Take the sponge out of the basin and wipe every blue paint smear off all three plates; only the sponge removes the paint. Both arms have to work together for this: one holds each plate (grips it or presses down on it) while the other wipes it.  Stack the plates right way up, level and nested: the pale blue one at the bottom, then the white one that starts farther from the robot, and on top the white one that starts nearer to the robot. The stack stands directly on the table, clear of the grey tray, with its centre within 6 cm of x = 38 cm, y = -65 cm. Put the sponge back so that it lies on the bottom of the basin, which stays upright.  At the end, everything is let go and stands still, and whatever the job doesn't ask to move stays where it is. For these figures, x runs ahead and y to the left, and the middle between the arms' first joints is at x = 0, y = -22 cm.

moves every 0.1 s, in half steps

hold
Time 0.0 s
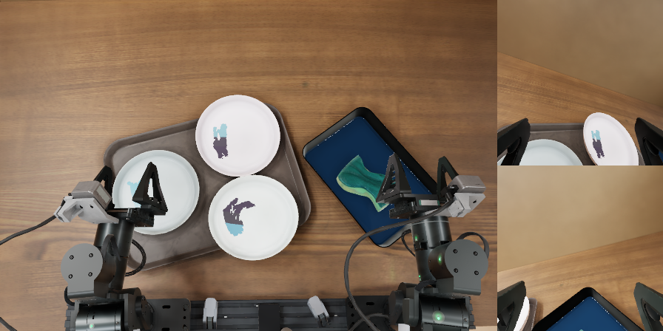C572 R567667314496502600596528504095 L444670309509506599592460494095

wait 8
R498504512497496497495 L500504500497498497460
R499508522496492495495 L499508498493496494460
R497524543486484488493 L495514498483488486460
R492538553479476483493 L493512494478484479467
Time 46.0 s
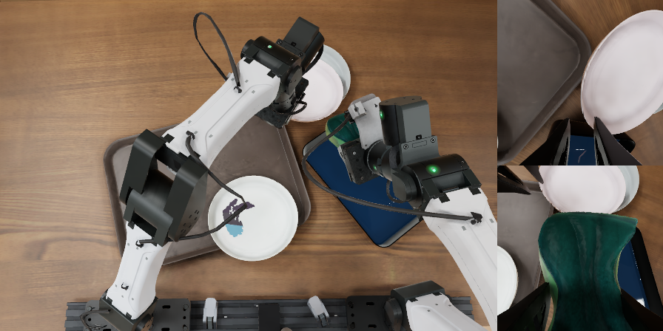C572 R544684324478585548591500541051 L511698347512598517552480583023

L499506498
L500506500
L500504500
hold
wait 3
L501514506
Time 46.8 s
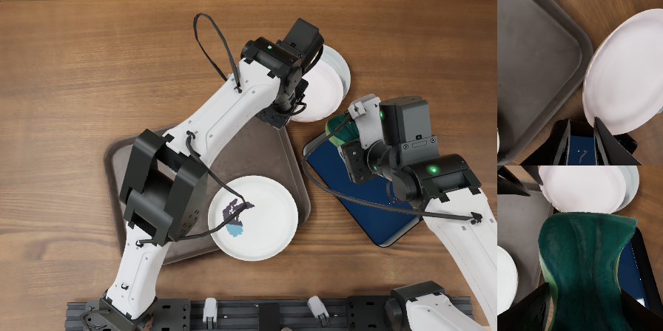C572 R544684324478585548591500541051 L511698347512598516552480583023

L499526509
L498540512
L496552511
L499560507
L499570503493500505500
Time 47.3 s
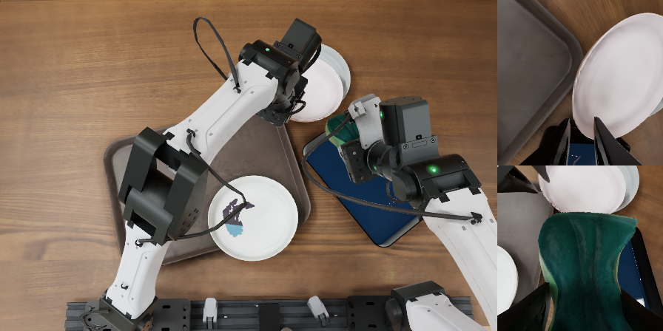C572 R544684324478585548591500541051 L512701350514597520551475582023

L500574500492500506500
L499572498490500507500
L497558497492500506488
L497546497492500506488
L496538495493500505494
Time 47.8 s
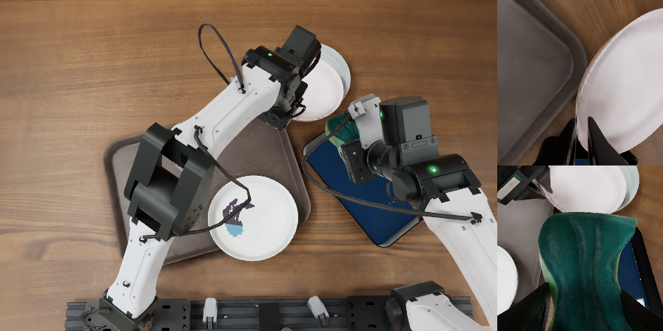C572 R544684324478585548591500541051 L512706351513597519551477583012

L497538497493500505500
L497536497493500505500
L497536497493500505500
L497530497495500504500
L498516501
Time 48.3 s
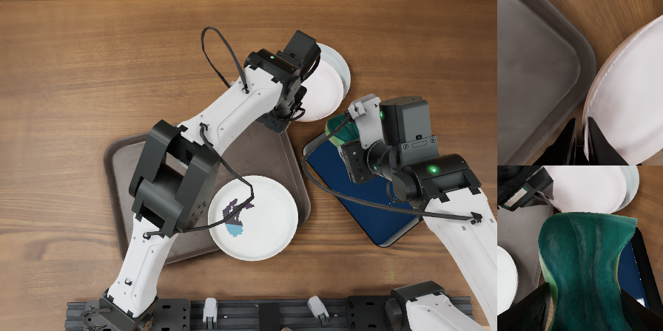C572 R544684324478585548591500541051 L512710350511598516552480583012

L501504502500500500489
L501500502500500500489
hold
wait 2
L500488500
L501478502
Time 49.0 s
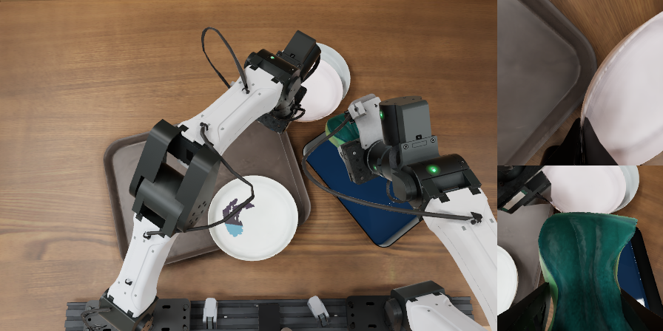C572 R544684324478585548591500541051 L512711350511598516552481583003

L510460513506498498498
L520444526513494494498
L529448537519492489498
L530458535520490491498
L528468529517490493498
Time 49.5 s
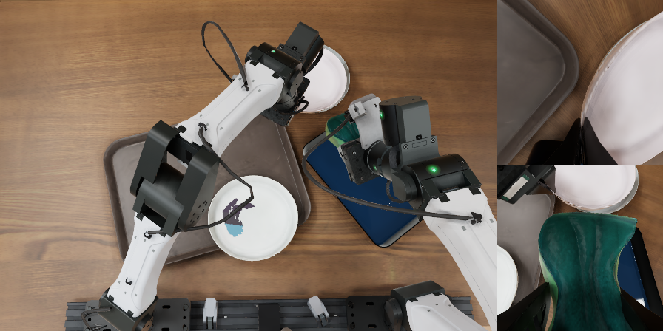C572 R544684324478585548591500541051 L514707354513597521549476584003

L528470525515490494498
L526472526517492493498
L524474520515494494498
L524476516513494494498
L525478513511494495498
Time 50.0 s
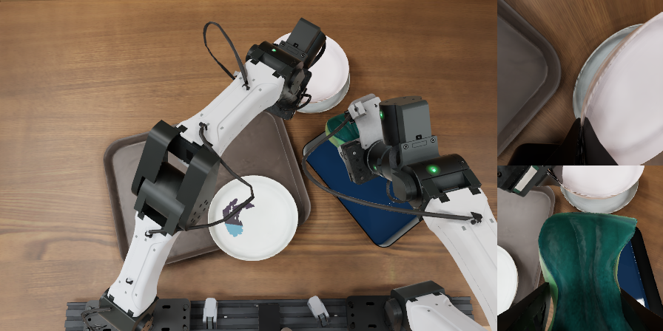C572 R544684324478585548591500541051 L515705358515595527544469584003

L525478513511494495498
L525478509510496498498
L525476507510498498498
L525472507509500496498
L522472506509500496498
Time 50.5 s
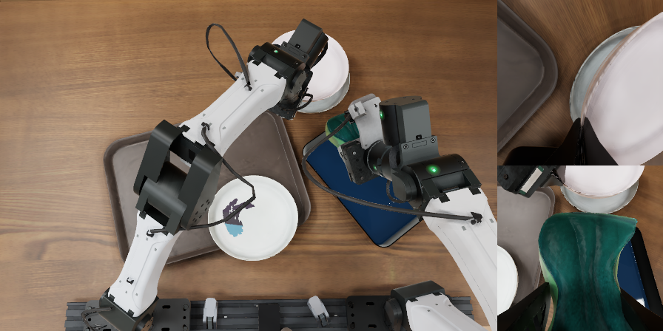C572 R544684324478585548591500541051 L516706358514595528543469585003

L522472506509500496498
L522474506509500496498
L519476503507500497498
L512482502
L505486502
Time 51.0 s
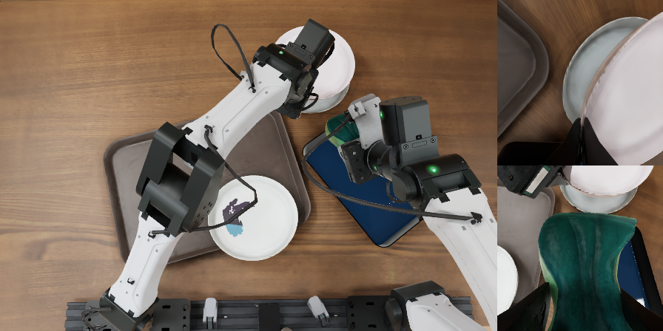C572 R544684324478585548591500541051 L518704359515594531543466584003

L500488504
L500488504
L501492502
L500494500
L500494500
L500494500
L500494500
L500494500
L500494500
L500494500
L500494500
L500494500
L500496500
L499498498496500502498
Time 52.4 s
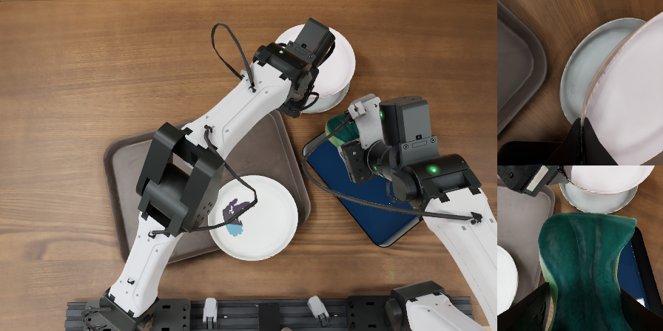C572 R544684324478585548591500541051 L518703359515594531543465583003

L499498498491502504498
L501522497485504506498
L504558498482504508498
L501598491478504509498
L496612485480504509498
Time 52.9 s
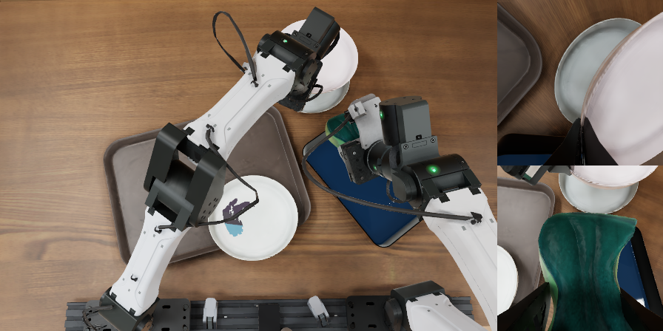C572 R544684324478585548591500541051 L520702360514595529543468584003

L496592485483504507498
L494578485487504506498
L490574482485504506498
L489574481486504508498
L489572479484504509521
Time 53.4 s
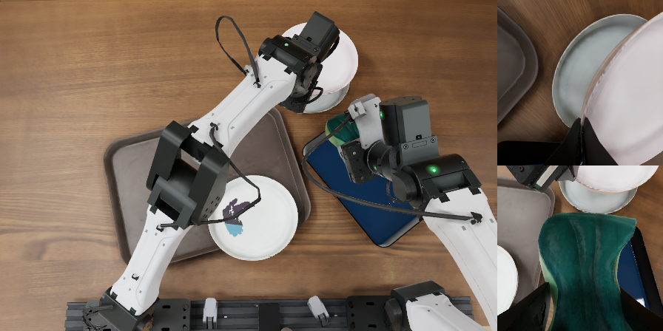C572 R544684324478585548591500541051 L520704361514594529543467584006

L487572480484504509521
L487570480484504509514
L487570480484504509500
L489564481485504506500
L494544485489502505500
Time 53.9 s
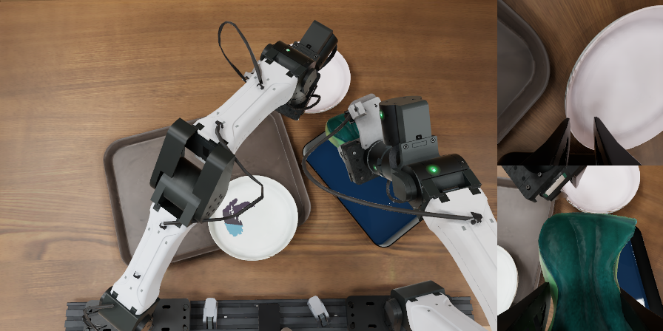C572 R544684324478585548591500541051 L519711359512596524546474585022

L499504492
L498470496
L489432485
L484398478505500496500
L472398466509502492500
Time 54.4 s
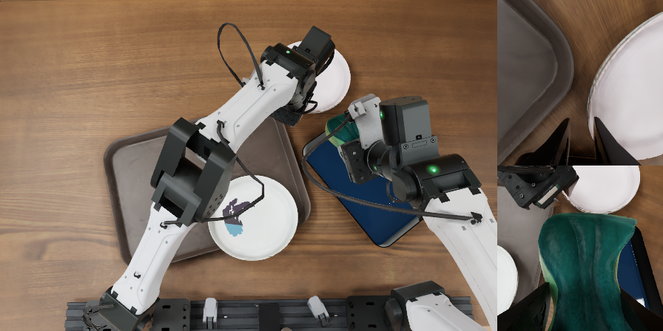C572 R544684324478585548591500541051 L516712354508598518547481586022

L460402452513506490500
L455422445511508491500
L449444442507516491500
L444456441506522489500
L444458446505524487500
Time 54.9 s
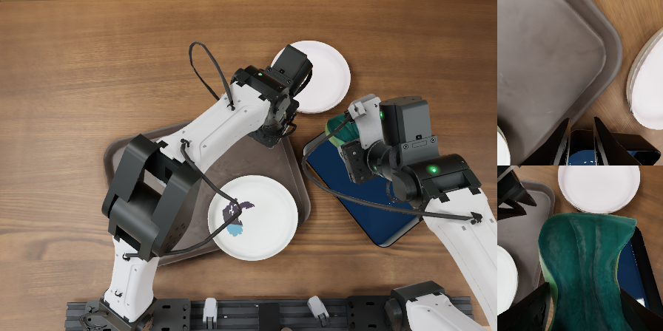C572 R544684324478585548591500541051 L506706340513598517554478581022

L445454448507530486500
L449452448506534484500
L457456451507532486500
L457458451507534486500
L456462447506536484500
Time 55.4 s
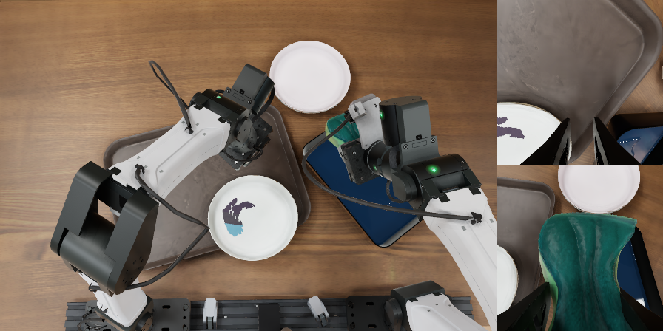C572 R544684324478585548591500541051 L495705327522597512567477570022

L457464451507534486500
L457464451508534483500
L457466447508538483500
L460468452509534485500
L458468448509536485500
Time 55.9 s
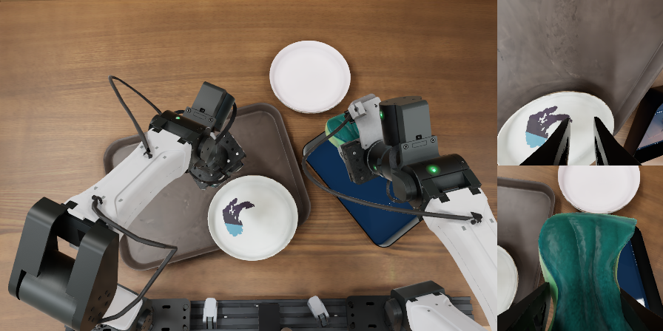C572 R544684324478585548591500541051 L486703316530595505579472555022

L454472439507538486500
L457472445507534486500
L459474446509536485500
L458476442508538483500
L459476446507536486500
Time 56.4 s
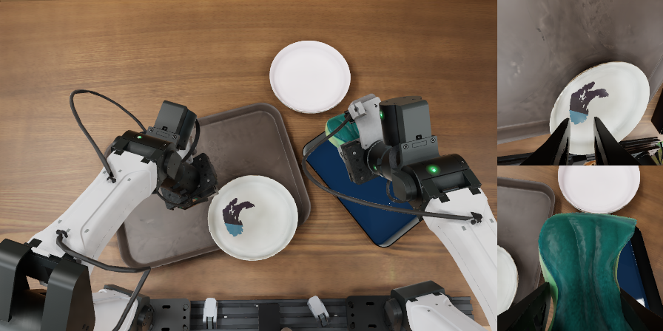C572 R544684324478585548591500541051 L475702303536593496586468539022

L469486453509534485500
L479494461510530487500
L482498464509526490500
L486496471509520490500
L489494479509516490500
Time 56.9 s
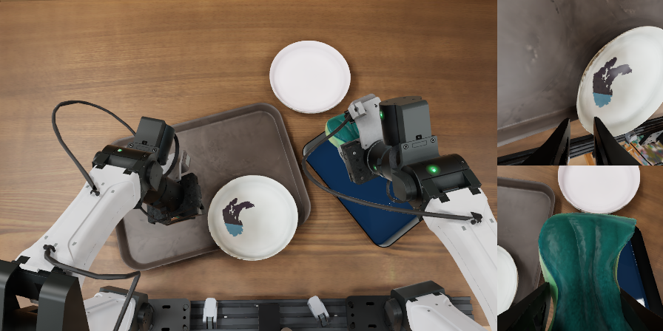C572 R544684324478585548591500541051 L470704295540591490590463524022

L492492486508510492500
L499492492507506495500
L503496497507502495500
L506500498507500495500
L506502499505500496500
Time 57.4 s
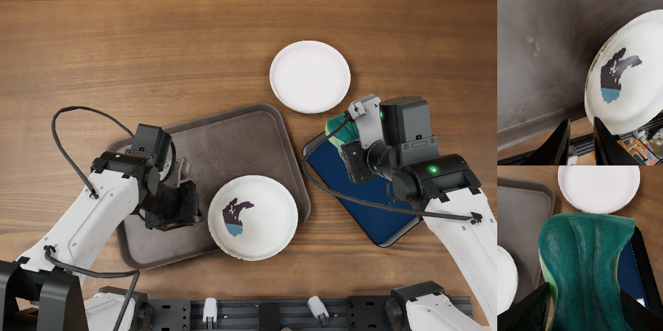C572 R544684324478585548591500541051 L470706292541591488590462520022

L509500501505500496500
L507496501505500496500
L506496499
L505492502
L505492502
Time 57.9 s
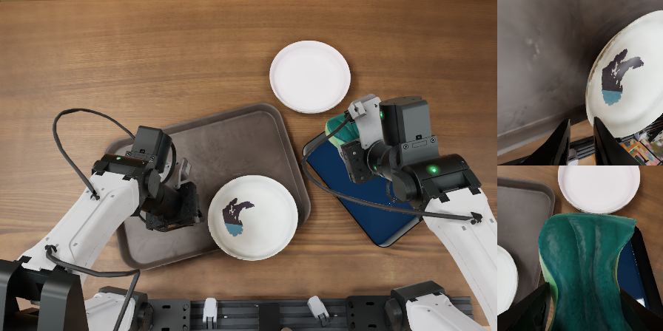C572 R544684324478585548591500541051 L470707292541591489590462520022

L505492502
L505492502
L505492502
L503492503
L503492503
L501496502
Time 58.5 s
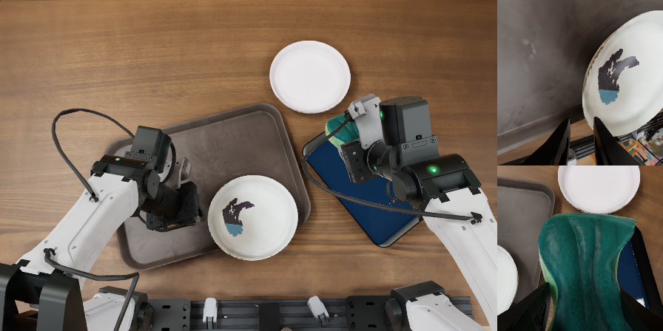C572 R544684324478585548591500541051 L470706292542590490590460520022

hold
hold
hold
L504510500
L512520502
L516532497
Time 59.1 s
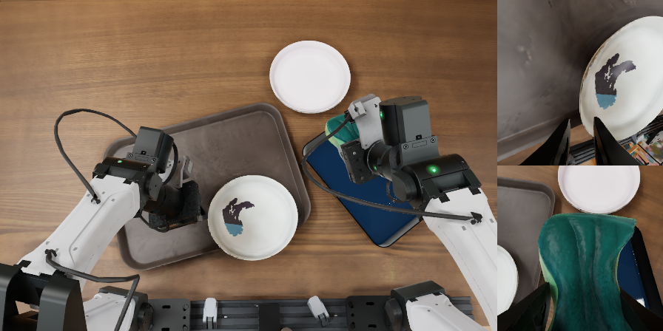C572 R544684324478585548591500541051 L472708294543590493589459518022

L517540493494500502500
L514546487490498502500
L513546486490498502500
L512540486491498504500
L510536487491498504500
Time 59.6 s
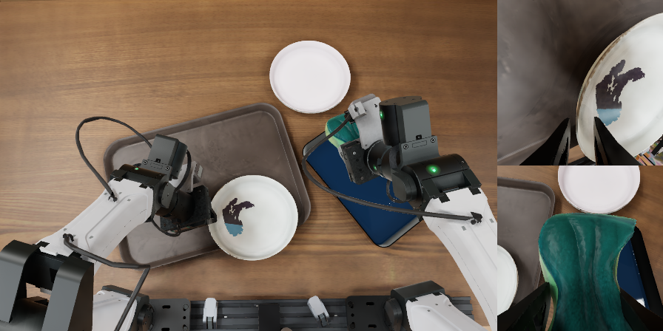C572 R544684324478585548591500541051 L476714293543590493589458518022

L504526489493498503489
L498518490493498503489
L497512493493500503494
L498512494494500502500
L498512494494500502500
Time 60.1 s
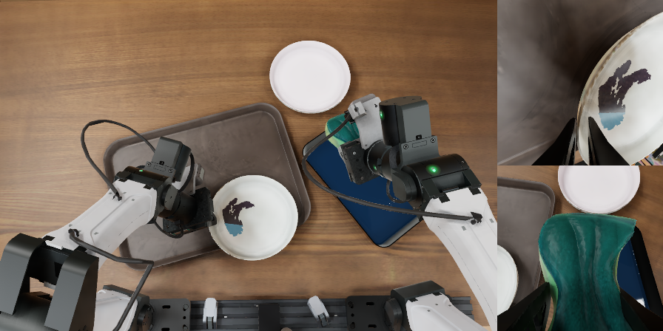C572 R544684324478585548591500541051 L476716293543590492589459519012

L498510494
L498508496
L499504498
L499502498499500503488
L500500500501500502488
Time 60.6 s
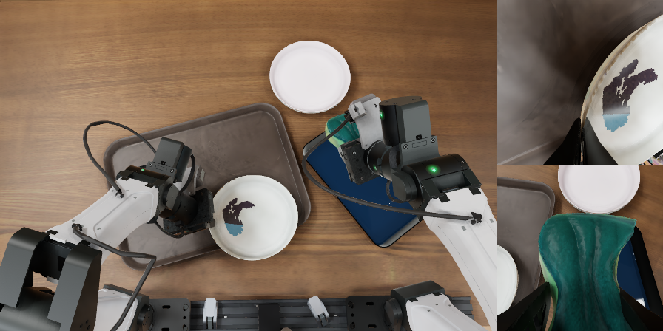C572 R544684324478585548591500541051 L476717292543590491589460520003

hold
hold
hold
R496500506500496500500 L498484501
R490500511500490500500 L498468501
R477500523500478500500 L501440513511502504498
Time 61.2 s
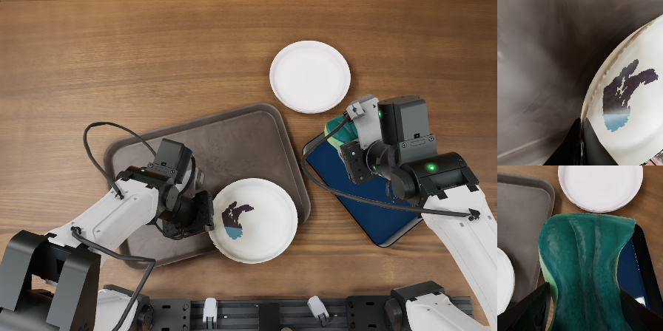C572 R543686324478586546590500543051 L475716289541590488590462521003

R465492535503466503500 L505414533524500505498
R466480537506470504500 L510420544527500502498
R461472541509466507500 L518438566527490502498
R458470544509464507500 L523458579524482505498
R459474542509464507500 L522466577521480504498
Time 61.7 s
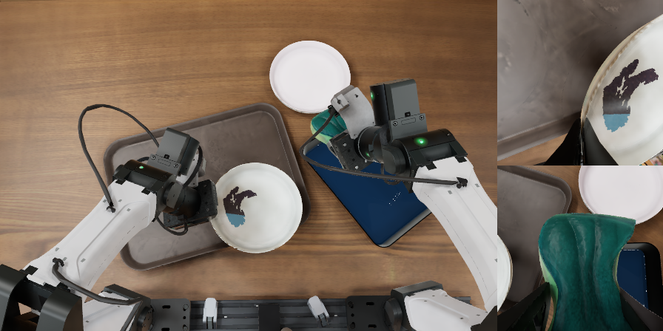C572 R538688329470587539581501559051 L478706297537593500591464518003

R460476539509464505500 L525470587514474503498
R461476536509464505500 L526476591507468501498
R459476537507464506500 L533476601506464499498
R468480527507472506500 L524476577506472498498
R468480527507472506500 L522476576504472498498
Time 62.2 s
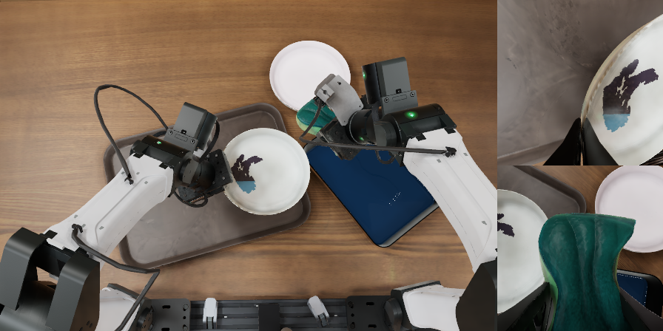C572 R532687335462586533568501573051 L482705311533594509589465531003

R464478528507468506500 L526476585504470498498
R459478537505464507500 L532474599506466498498
R466480528505472507500 L524476577505472496498
R466482528508470508500 L522476577505472496498
R462480527507468506500 L526476585506470498498
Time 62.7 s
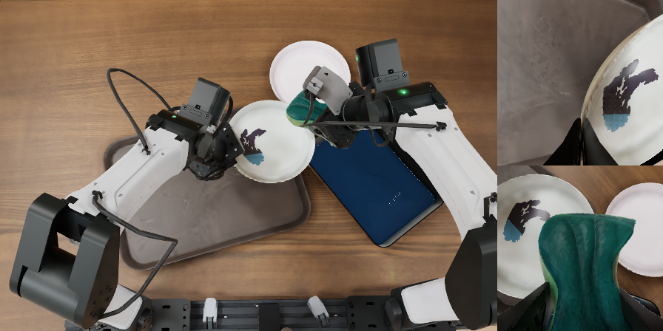C572 R528687339457586527555502583051 L487704324531594514582466545003

R458480533505464507500 L530474596506468498498
R449482539505458507500 L526476585506470498498
R446482541506454508500 L519478570506474498498
R453482533508462509500 L511480550504480498498
R456484525508464509500 L508482534504486498498
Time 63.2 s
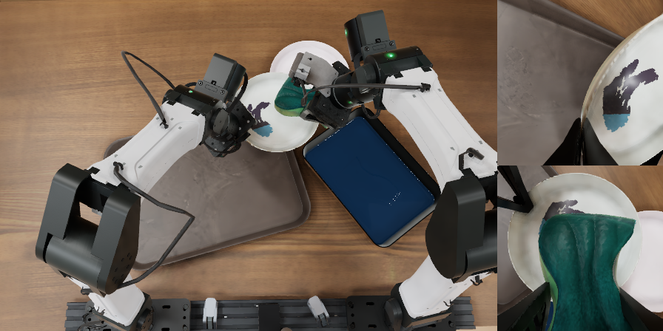C572 R522687346452586516537503593051 L491703336529594520575465556003

R457484521506466508500 L503482523504492498498
R456486523506468508500 L503484518504496498498
R458488518506470508500 L503484518
R464486511506478508500 L503484518
R468490507506482508500 L503484518
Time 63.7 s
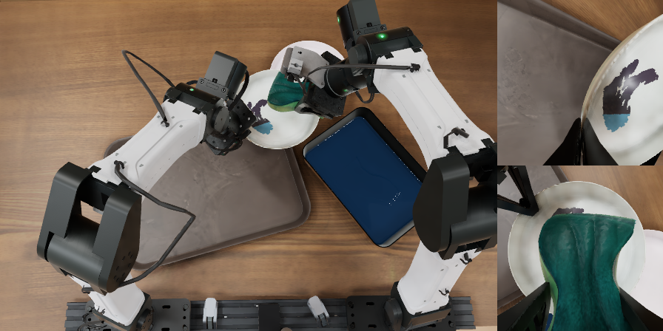C572 R519688349449586510524503597051 L491702337528594521574465558003

R471496504505486507500 L502486514
R471502504503488507500 L499492509
R471506504502488506500 L497498503
R472504506503490507500
R474498505503492507500
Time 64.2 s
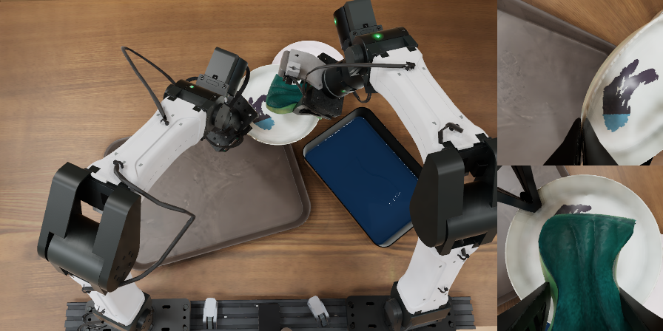C572 R518690349449586508520502598051 L492701338529593522574464557003

R476492504503492507500
R475492502503492507500
R475492502503494507500
R475492502501494506500
R479492502501496506500
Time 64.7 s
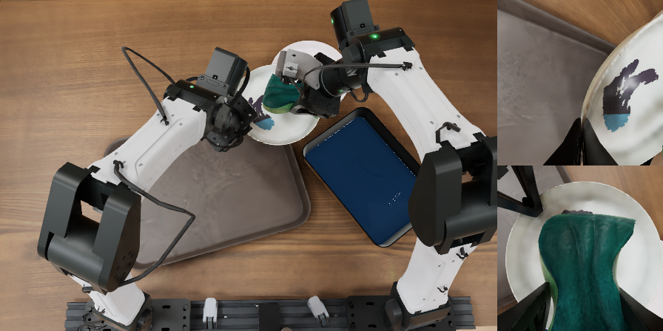C572 R516690350447585508518502598051 L492701338529593522574464557003

R488494503
R496494500
R498496501
R499496503
R499496503
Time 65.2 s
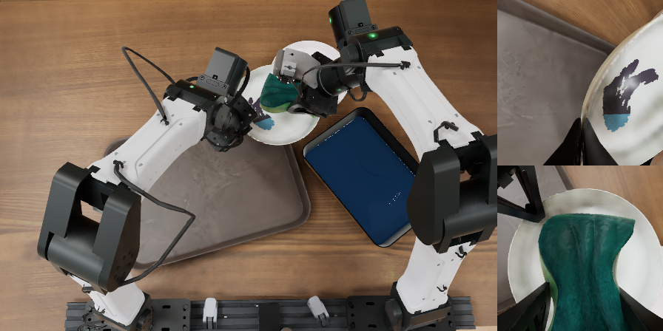C572 R515689350446584508517502598051 L492701338529593522574464557003

hold
hold
hold
R490508498
R481516497499500503500
R465540494496500506500
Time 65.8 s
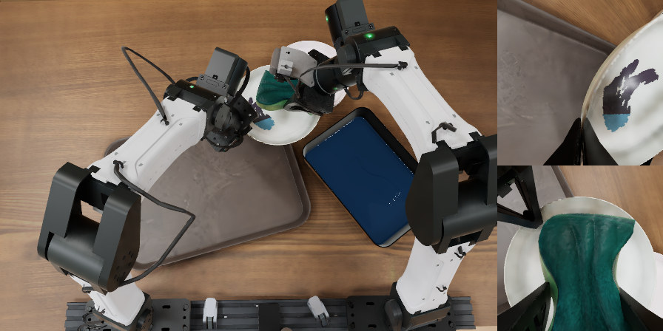C572 R512688352444582511516498599051 L492701338529593522574464557003

R454564485489504509500
R469568474483504505500
R488572468479506502500
R503564477485506500500
R507556480488504498500
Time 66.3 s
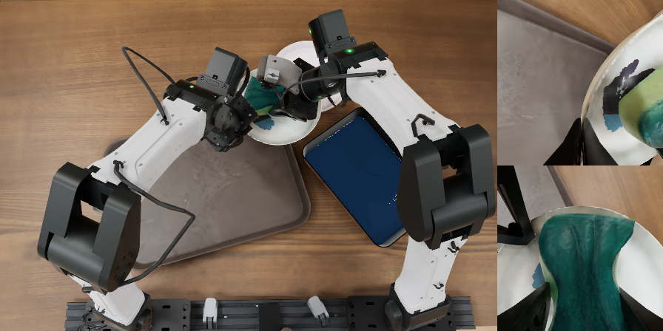C572 R506696351441580510516500599051 L492701338529593522574464557003

R508554479488504497500
R504542474491498495500
R500532470495494493500
R504528463500488496500
R512526462503486497500
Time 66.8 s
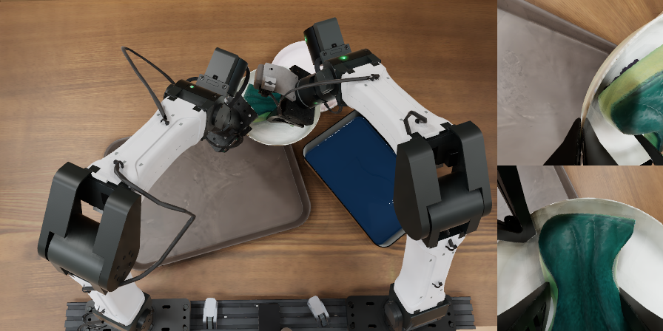C572 R505700349440580508513500599051 L491701338528594521574465558003

R523520473498496501500
R530514483494504502500 L504492505
R529512496486516502500 L504490505
R529510507481524502500 L504490505
R523510514478526499500 L502490506
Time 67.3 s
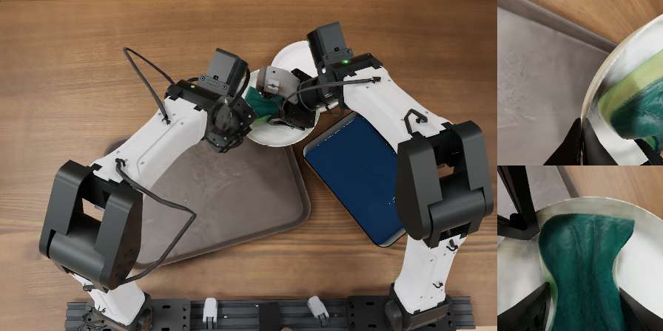C572 R506701349438578507515502599051 L491702338527594521574466558003

R518512521476528495500 L502492504
R507512517483520492500 L502492504
R504512509491512489500 L503492501
R504512494499500487500 L503494501
R501514482507490486500 L500494500
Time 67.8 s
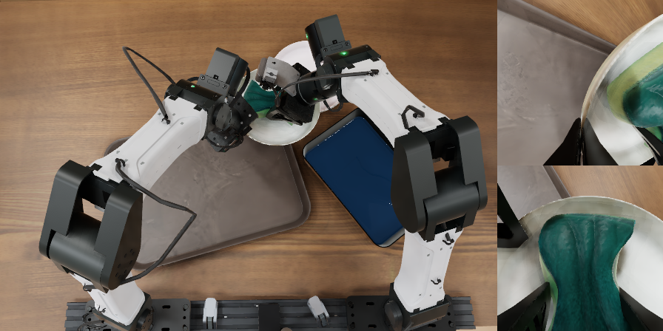C572 R505701351440580507521508597051 L491702338528594521574465558003

R503512472510484489500 L500496500
R506512463515478489500 L502496499
R516512461512482493500 L502494499
R524512459509486496500 L502496499
R530514474500496500500 L502496499
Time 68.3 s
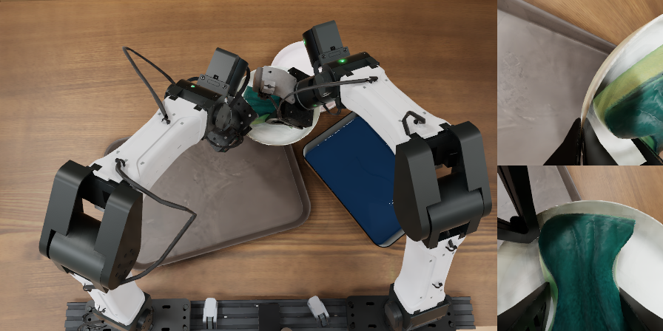C572 R504700349440579508511498599051 L491702338528594521574465558003

R534516483492506501500 L502496499
R531516495486516502500 L500496500
R532516508478524501500 L500496500
R526516515477526497500
R518518523478528494500
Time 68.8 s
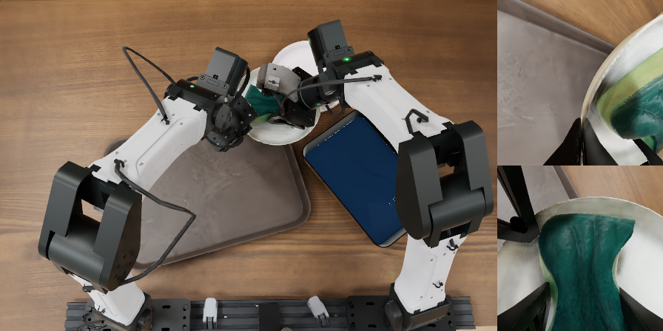C572 R505700349438578507517505598051 L491701338528594522574465558003

R510518513485518491500
R507518501493508488500
R513518490500498489500
R519520483504494489500
R519518483505494491500
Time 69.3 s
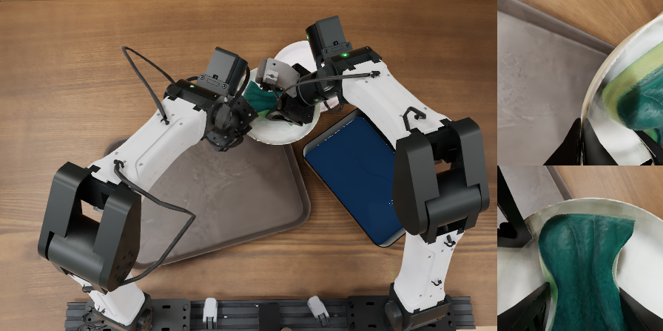C572 R505700351438579507519506598051 L491701338528593522574464558003

R519520483502496490500
R519508483501498491500
R519496483499500492500
R527466486499502492500
R533436490499502492500
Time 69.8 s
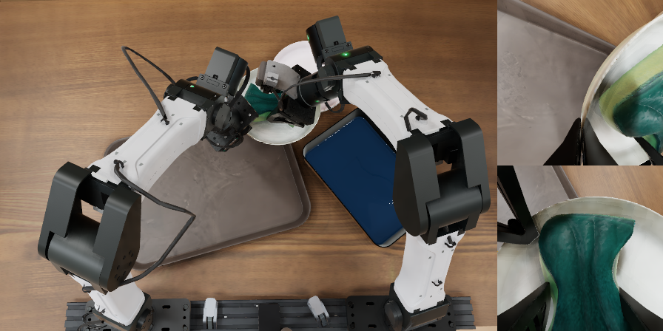C572 R506699348440580503517509598051 L491701338528593522574464557003

R551418502504502494500
R562406517512502497500
R564416522514502498500 L497504499
R554432520515502500500 L497504499
R533454510513500499500 L497504499
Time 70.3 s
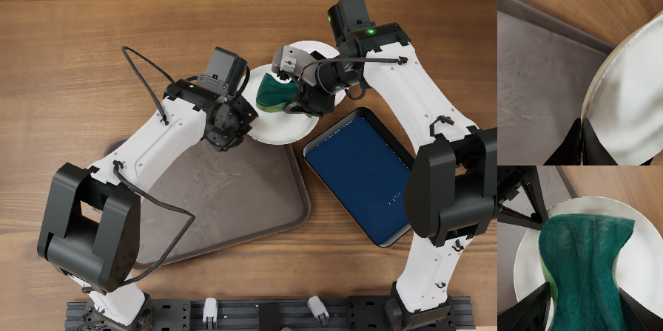C572 R513689349441581503517508598051 L491700338529593522574464557003

R520468502509500501500 L499504498
R516470502508502499500 L499504498
R516470502508502499500 L499504498
R516470502506502499500 L498504501
R516470502506504499500 L498504501
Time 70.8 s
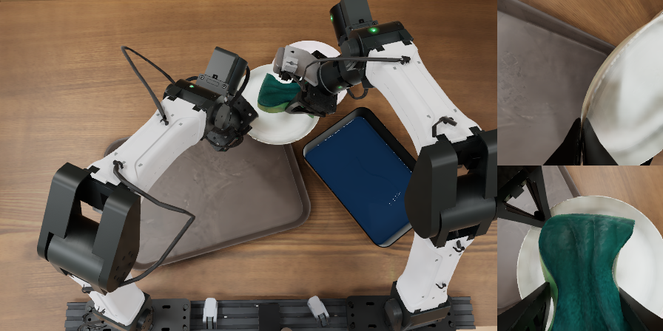C572 R514687349441581503516508598051 L491700338529593522574464557003

R515474504509504501500 L499504498
R511484504506502499500
R507498501 L498504501
R503510501 L498504501
R502512499
R502512499
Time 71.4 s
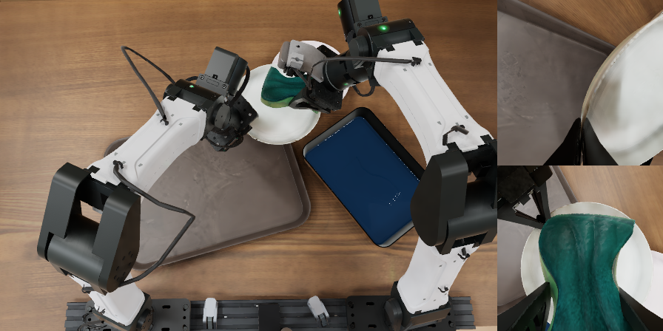C572 R515683350441580507517504599050 L491700338529593522574464557003

R502512499
R502510499
R502510499
R500510500
R499510498
R499510498
R501510497
R501510497
R501510497
R514512487496506500500
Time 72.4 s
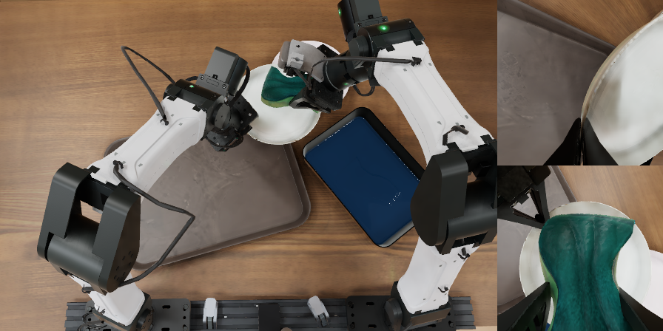C572 R516684350441581507517504598050 L492700338529593522574464557003

R527514477497510499500
R548508460497518499500 L506502504500496500498
R560486452504524500500 L515502509500492500498
R565470453509526501500 L518502516500490500498
R565470453509528501500 L536500528500484500498
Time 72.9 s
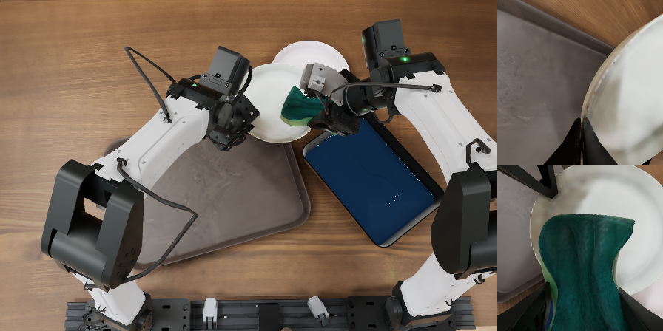C572 R527690341444582512528505596050 L493701340528593522572464560003

R566484450504528500500 L549498538500478500498
R567492447502530499500 L557498541500472500498
R546488465502522499500 L538500527498476501498
R544488466504522500500 L536502528499474503498
R551490463504524500500 L541500535499470503498
